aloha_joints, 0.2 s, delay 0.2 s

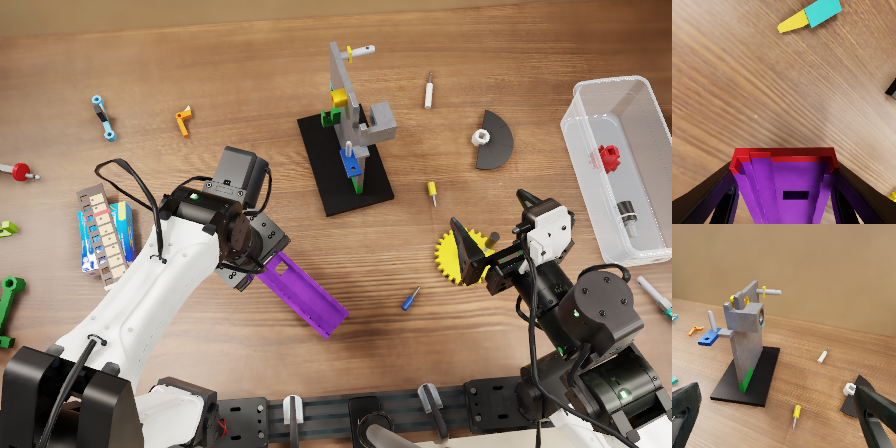R joints 21 9 18 -17 0 0, 218 -167 240, 93 34 -14, 35 -94 0, 95. L joints -21 78 51 -53 5 -62, 229 143 101, 13 -15 -98, 64 -74 20, 53. Camera -41 47 891, 37 -2 -93, -8 -100 -1
[-0.370, 1.359, 0.885, -0.917, 0.090, -1.086, 0.56, 0.359, 0.157, 0.312, -0.295, 0.008, -0.006, 1.00]

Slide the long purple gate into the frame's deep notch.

[-0.366, 1.253, 0.894, -0.794, 0.109, -0.795, 0.13, 0.359, 0.157, 0.312, -0.295, 0.008, -0.006, 1.00]
